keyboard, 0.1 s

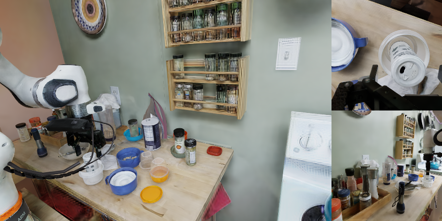R -331 406 654, -1 100 -5, -97 1 25, 84. Camera 516, -3 35 94, 100 8 0

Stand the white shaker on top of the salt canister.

> f3
